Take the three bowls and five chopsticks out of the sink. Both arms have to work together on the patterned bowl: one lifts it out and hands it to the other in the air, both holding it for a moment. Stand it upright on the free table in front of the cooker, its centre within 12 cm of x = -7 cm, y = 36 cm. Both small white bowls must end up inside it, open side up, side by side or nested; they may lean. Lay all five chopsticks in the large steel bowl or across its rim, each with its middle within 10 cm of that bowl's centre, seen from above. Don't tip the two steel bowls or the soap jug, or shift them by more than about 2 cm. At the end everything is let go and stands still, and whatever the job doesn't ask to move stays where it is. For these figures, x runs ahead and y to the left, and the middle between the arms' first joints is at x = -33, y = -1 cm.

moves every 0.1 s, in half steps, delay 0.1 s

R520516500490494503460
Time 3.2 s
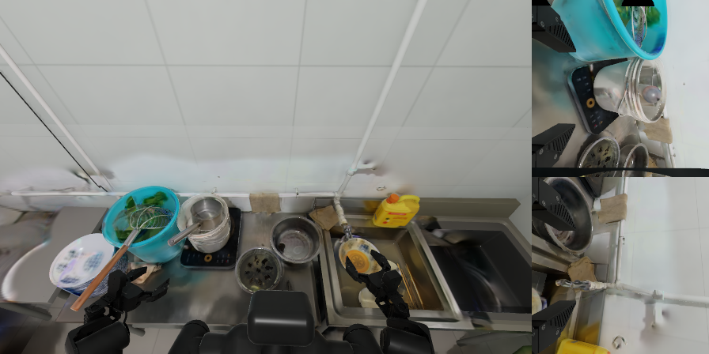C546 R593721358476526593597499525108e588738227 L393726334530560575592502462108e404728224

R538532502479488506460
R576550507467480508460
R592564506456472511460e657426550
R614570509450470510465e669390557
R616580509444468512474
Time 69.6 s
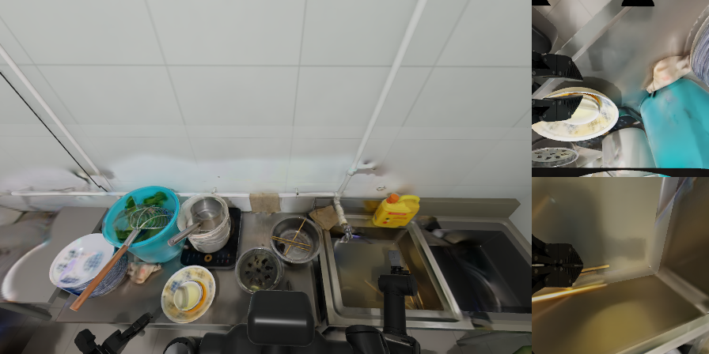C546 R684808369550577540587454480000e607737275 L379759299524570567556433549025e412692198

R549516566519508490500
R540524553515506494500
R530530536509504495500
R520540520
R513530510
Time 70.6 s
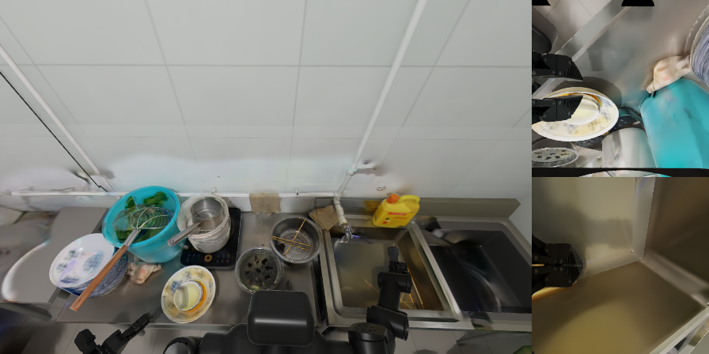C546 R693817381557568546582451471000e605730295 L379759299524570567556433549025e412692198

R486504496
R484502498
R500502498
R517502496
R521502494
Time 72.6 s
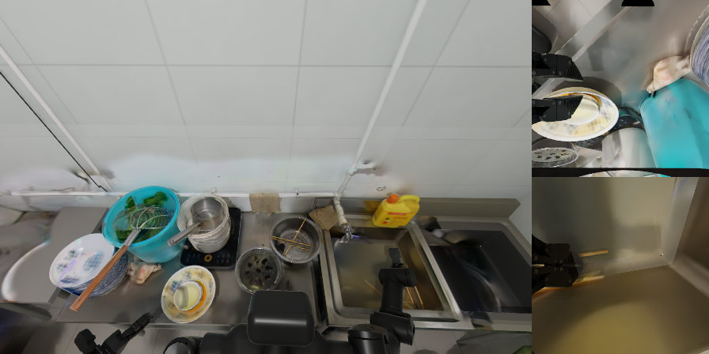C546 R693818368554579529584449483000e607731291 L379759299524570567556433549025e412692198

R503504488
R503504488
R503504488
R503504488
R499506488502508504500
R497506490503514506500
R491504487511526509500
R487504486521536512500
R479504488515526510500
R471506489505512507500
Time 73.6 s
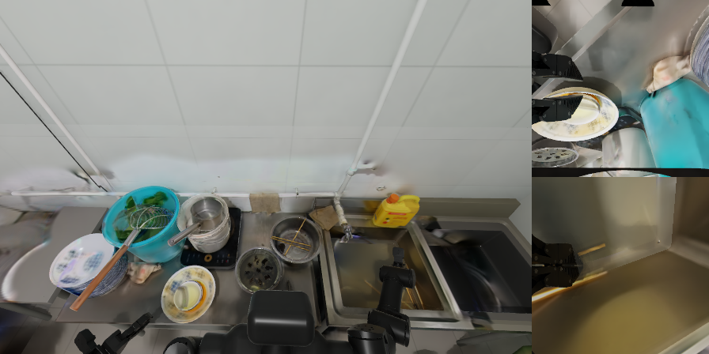C546 R691817367554580528582458461000e604733291 L379759299524570567556433549025e412692198

R463508490
R456510495
R456510495
R456510495
R462510494
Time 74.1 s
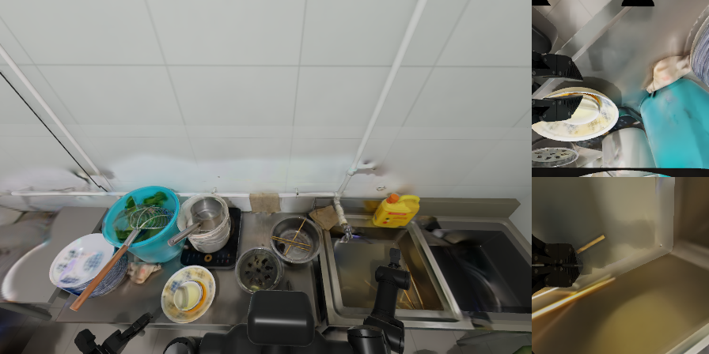C546 R684817365554580527581458459000e601737287 L379759299524570567556433549025e412692198

R468510496
R473510507
R476510517
R464508518
R452508517
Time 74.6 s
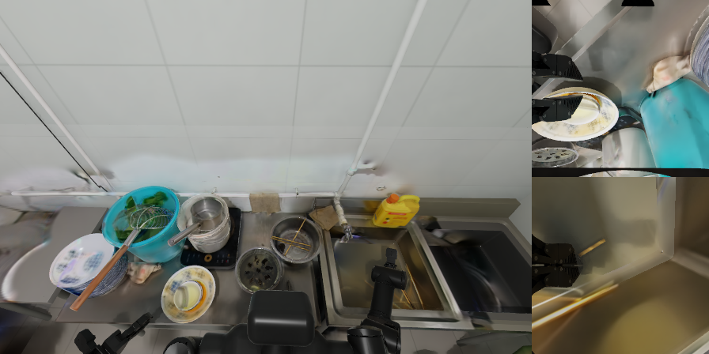C546 R679818366553580526582459459000e598739285 L379759299524570567556433549025e412692198

R456502513
R459502507
R472482501485472512500
R485464494467446526500
R516456466472450519522
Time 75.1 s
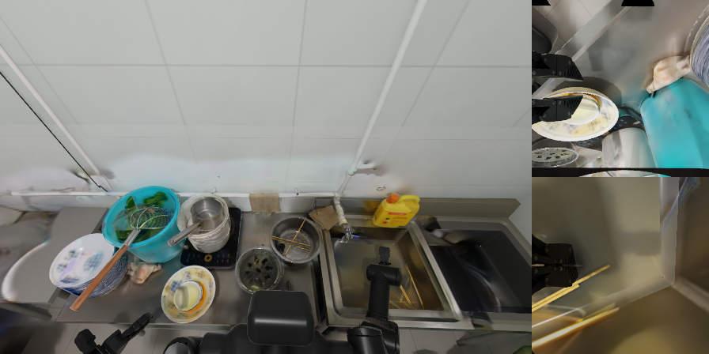C546 R669817366542587526590465474000e600739283 L379759299524570567556433549025e412692198

R530462449483460510522
R520484434485464512519
R524480434485464512507
R523480436485464512500
R523480436485466512500
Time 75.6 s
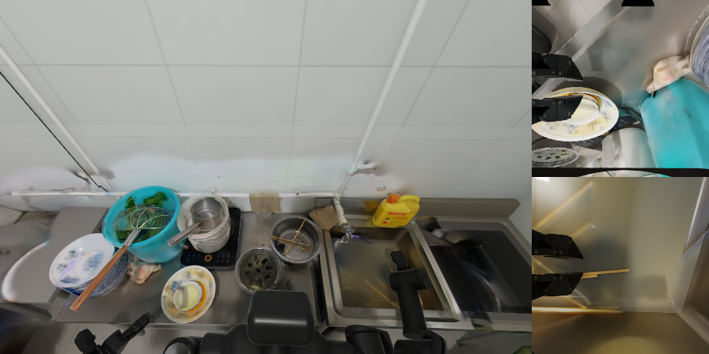C546 R674810353519595523597478512021e621724270 L379759299524570567556433549025e412692198

R524480434486466515500
R526480432486466515500
R519490456491480507500
R508498483496494500500
R496502502
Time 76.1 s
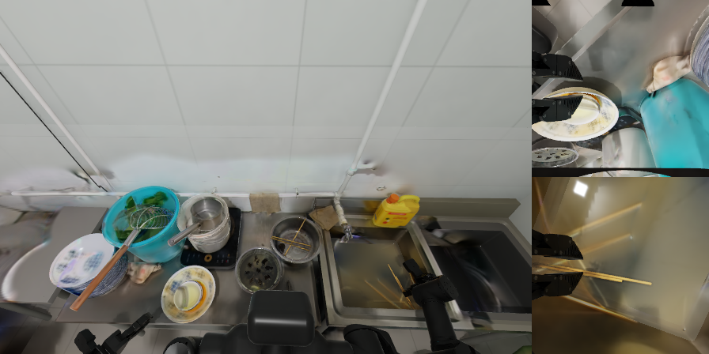C546 R679806340505599515593490536021e630712262 L379759299524570567556433549025e412692198

R495500506
R497500506
R497498506
R498498504
hold
hold
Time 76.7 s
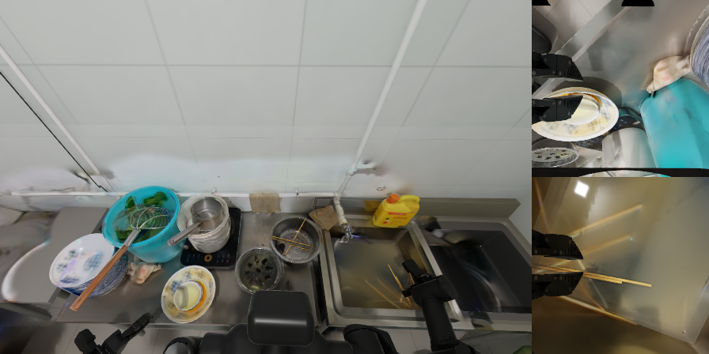C546 R678806340505599515592490537021e630713262 L379759299524570567556433549025e412692198

hold
R496498518504504500500
R492498535508506501500
R487496565516510504500
R485496581521514506500
R488496591525516507500
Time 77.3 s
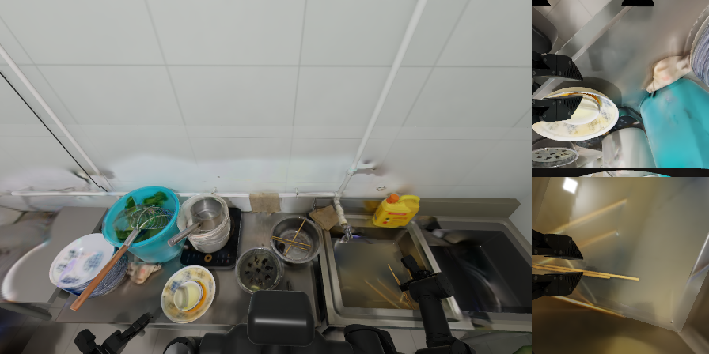C546 R677805349505597523594488531021e628715266 L379759299524570567556433549025e412692198

R492498592527518507500
R500502572525514507500
R506504555521512506500
R507504525512508503500
R499502510
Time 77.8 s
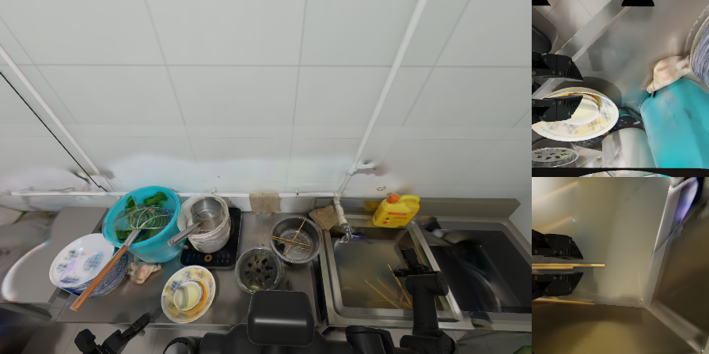C546 R677805367505591542598487517021e623721274 L379759299524570567556433549025e412692198

hold
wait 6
R500512504
R501526508
R499542512
R498550514498500502500
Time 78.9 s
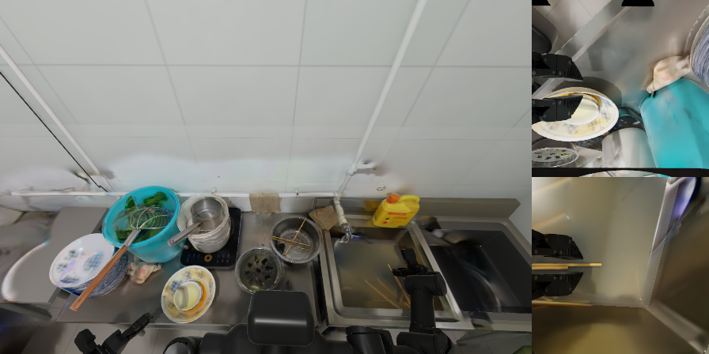C546 R678810368505590543598487516021e622722277 L379759299524570567556433549025e412692198

R496544514
R499536512
R499526508
R498520502
R500510500498500500479
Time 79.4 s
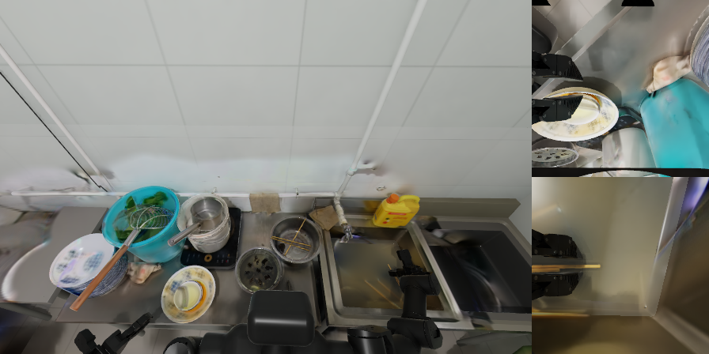C546 R677818371504591542598488516021e618722286 L379759299524570567556433549025e412692198

R500506498498500500479
R498504498498500500486
R498504498
R498504498
R498504496
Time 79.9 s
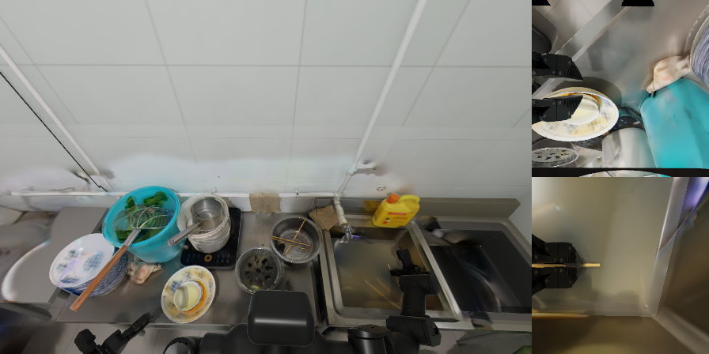C546 R678818371504591542598488516003e618722287 L379759299524570567556433549025e412692198

R498504496
R498504496
R498502496
R498502498
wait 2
R501478490
R502452482
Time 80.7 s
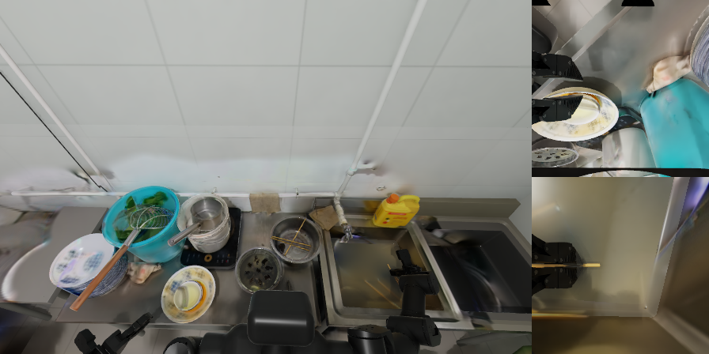C546 R677818371504591541598488516003e619722286 L379759299524570567556433549025e412692198

R499420478502494500498
R488406479504490502498
R451420484502480504498
R416436494501470508498
R385442501501460512498
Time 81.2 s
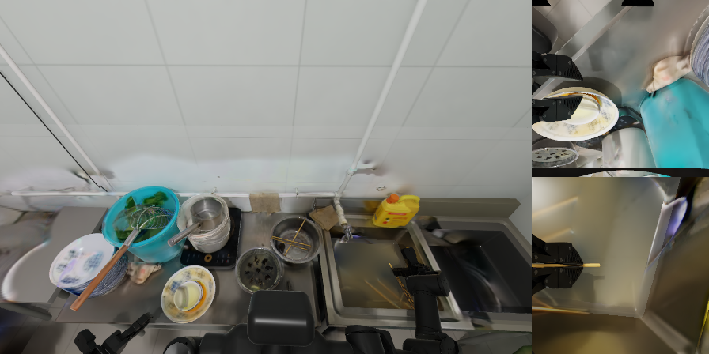C546 R666800366493591542596494529003e625719269 L379759299524570567556433549025e412692198

R379436500500456514498
R375432502500456514498
R375432502500456514498
R375430504502456514498
R377428504505458513498
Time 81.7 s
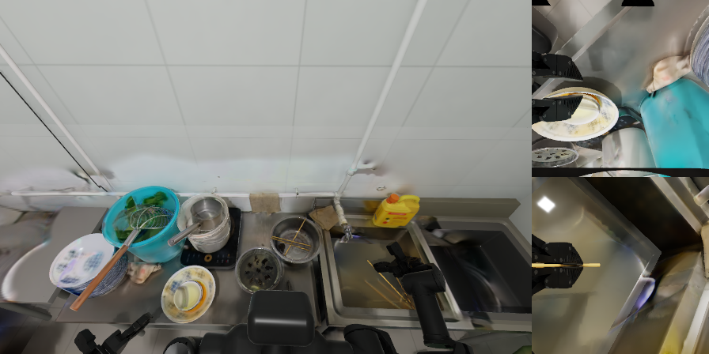C546 R637786366468588534580506559003e629715263 L379759299524570567556433549025e412692198

R379422504505460509498
R379418504507462507498
R383412505509466505498
R385410503510468503498e513474512
R387404505512470501498e514470518
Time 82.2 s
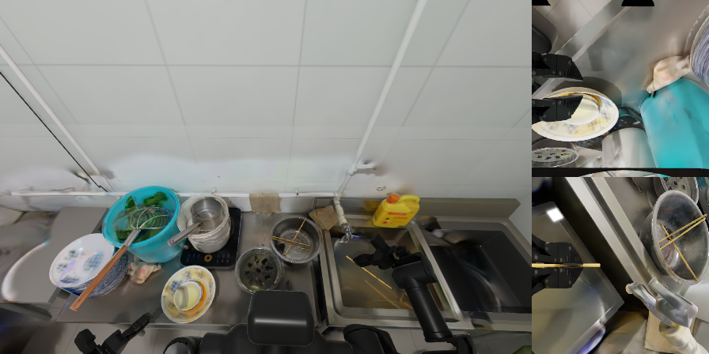C546 R603766365450583524554509584003e631710264 L379759299524570567556433549025e412692198

R391402506514470500498
R389404505514470500498
R387404505514472502498
R380414514512474503498
R374424524512476503498
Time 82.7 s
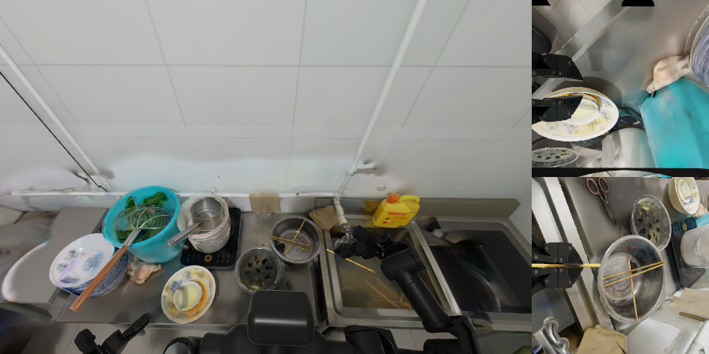C546 R574744366443580519533501595003e631706274 L379759299524570567556433549025e412692198

R369442537511480505498
R362454547509482509498
R361474557507486511498
R366488563505488513498
R368498565502490514498
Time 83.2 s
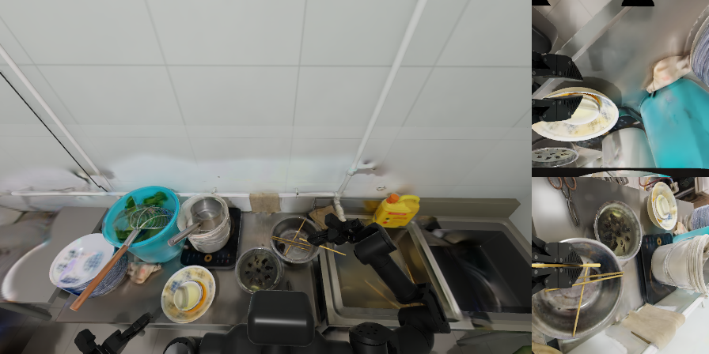C546 R541737378435574514520498598003e620711296 L379759299524570567556433549025e412692198

R368498565500492514498
R383500557501494512498
R398504551503494510498
R437534539501496508498
R465562526
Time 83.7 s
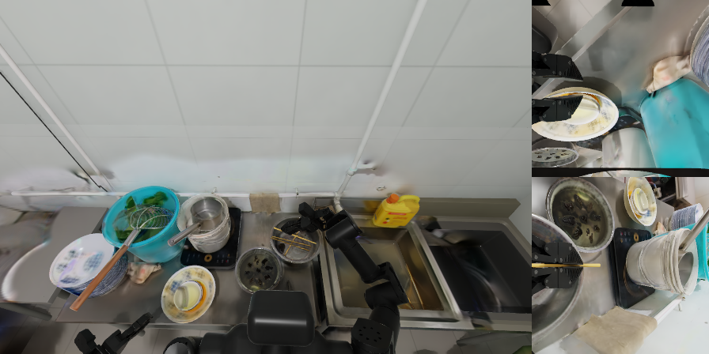C546 R516739391427568511515500599003e603717311 L379759299524570567556433549025e412692198

R496576514
R508574503
R514566504
R511562505
R508536503
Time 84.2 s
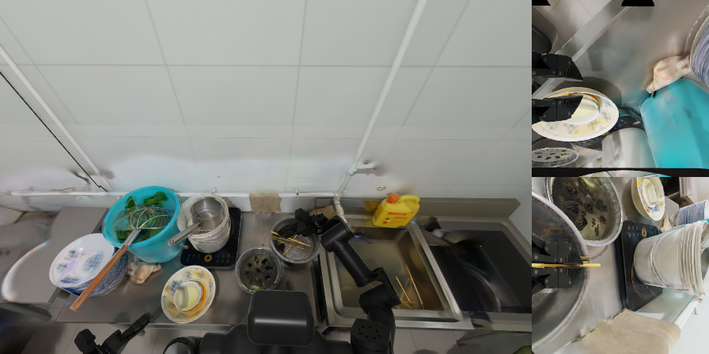C546 R515758394426567511515500599003e600723309 L379759299524570567556433549025e412692198

R502512500
R502496502
R502496502
R502496502
R502496502
R502496502
R502496502
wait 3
R500498500500500500514
R502498500500500500514
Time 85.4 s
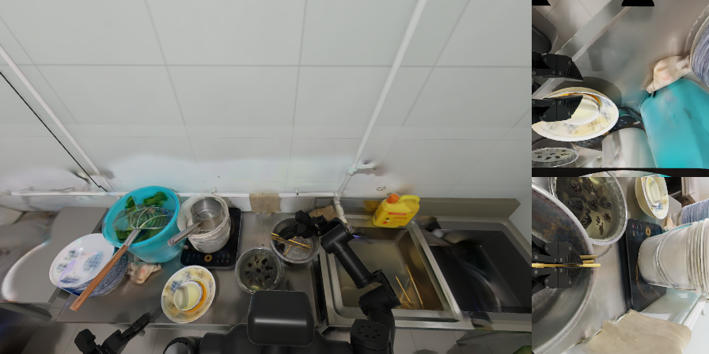C546 R515759394426567511515500599004e600723308 L379759299524570567556433549025e412692198

R502498500500500500511
R502498500500500500505
R508476499
R516454500
R532430500
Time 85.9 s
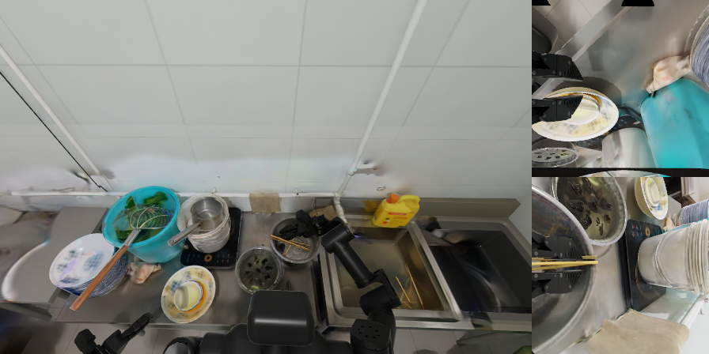C546 R517755394427567511515500599016e602722308 L379759299524570567556433549025e412692198

R545424493500504498500
R569452482500510496500
R582484469499514494500
R604522455493522491500
R615532447491524489500
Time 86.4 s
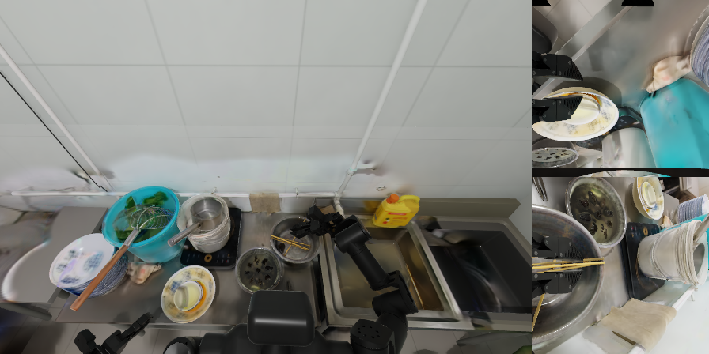C546 R535746388431570517525501597016e613718300 L379759299524570567556433549025e412692198

R623538442491526489512
R623536442491526489512
R624536440489526489509
R623534442491526489500
R623534442491526487500
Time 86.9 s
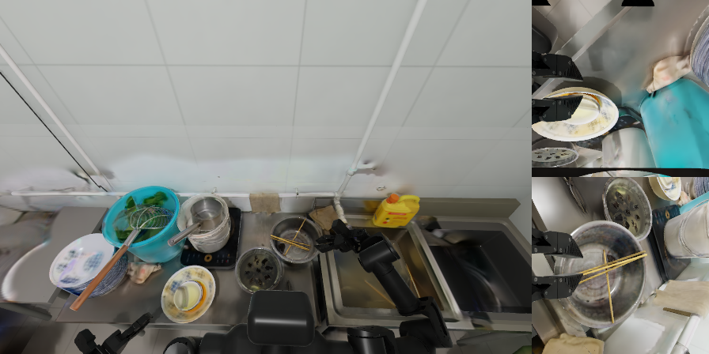C546 R566753375443577527547503588027e626715279 L379759299524570567556433549025e412692198

R624538440489526487500
R623538444489526489500
R627542446489528489500
R627544448489528489500
R624548452489528489500
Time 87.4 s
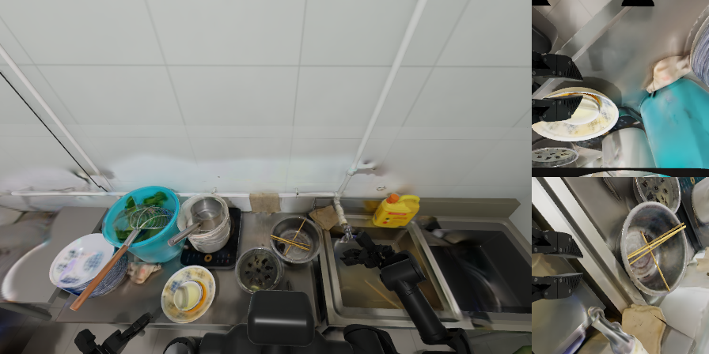C546 R597761363459585533566503575027e631711260 L379759299524570567556433549025e412692198

R626552458489528489500
R625554462491528491500
R624556468491530491500
R624560470489530489500
R624560476489530489500
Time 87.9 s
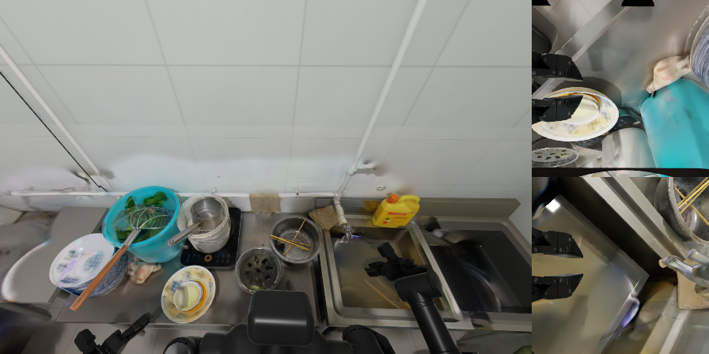C546 R626772356475590535582500558027e630712251 L379759299524570567556433549025e412692198

R623560478489530489500
R621560480491530489500
R621558482491528489500
R619562479491528489500
R619566479491528489500
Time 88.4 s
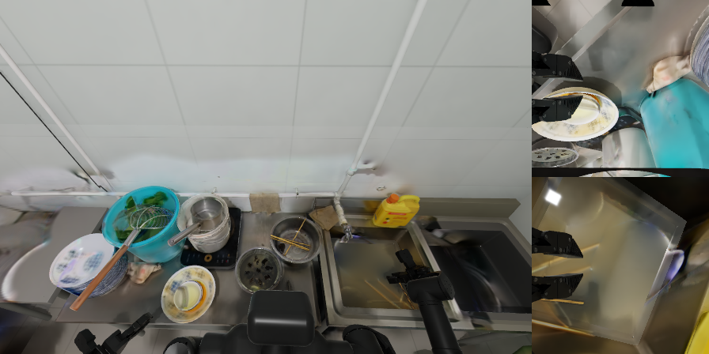C546 R661788350496595531594494533027e630713255 L379759299524570567556433549025e412692198

R605572480491524491500
R593574478493520491500
R567564481495516493500
R544554485496512498500
R519530494
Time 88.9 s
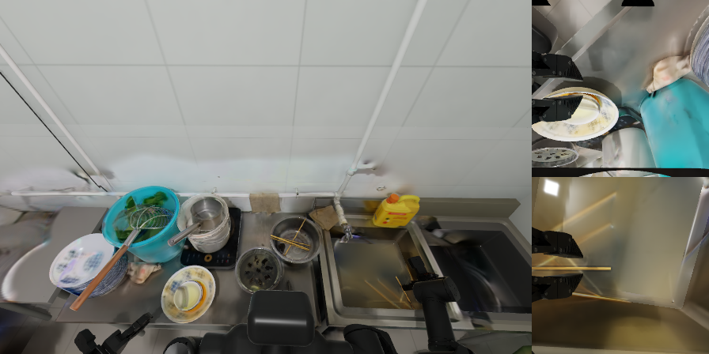C546 R682804346507596526598488517027e629715263 L379759299524570567556433549025e412692198

R504512496
hold
R498504498
R498504498
R498504498
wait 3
R502514498
R502528498
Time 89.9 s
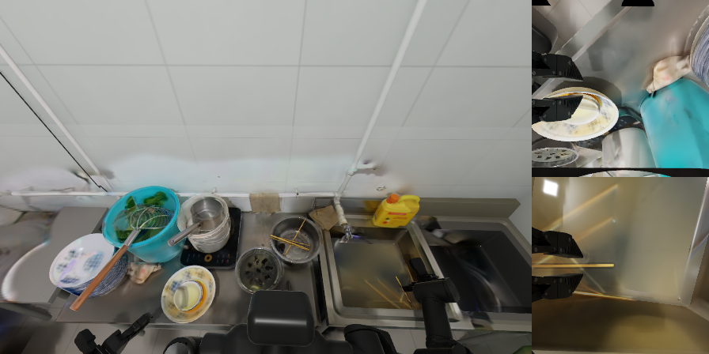C546 R682806346507596526598488517027e628716265 L379759299524570567556433549025e412692198

R500542498500498500500
R500548500500496500500
R500544498
R500536498
R502524500
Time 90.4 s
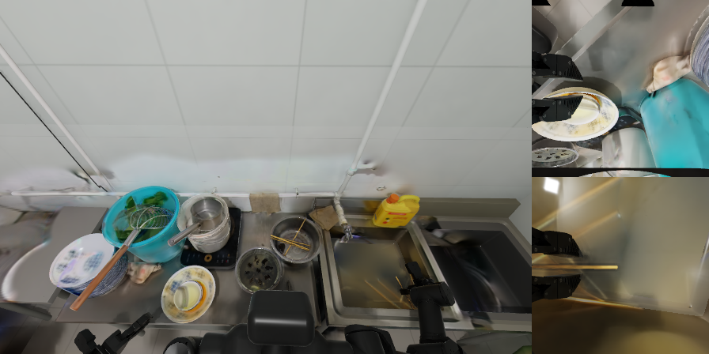C546 R683816345507596526598488519027e626719268 L379759299524570567556433549025e412692198

R500518502
R500510502500500502473
R498506502500500502473
R496506498498500502481
R496504496
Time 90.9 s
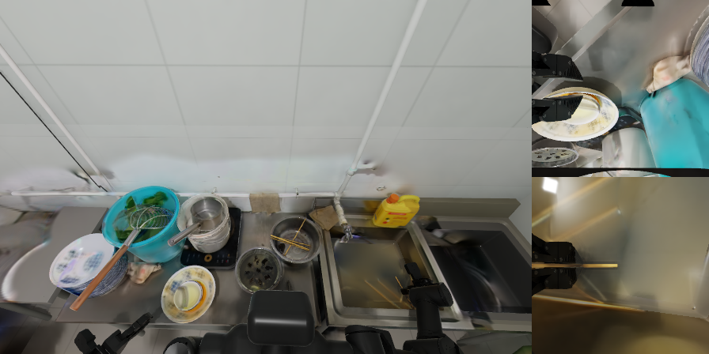C546 R683819346507596526598488519005e625720270 L379759299524570567556433549025e412692198

R496504496
R496504496
R496504496
R496504496
R496504496
R496504496
R496504496
R496504496
R497480490
R496456485
R498424486498496500496
R494410483498494500496
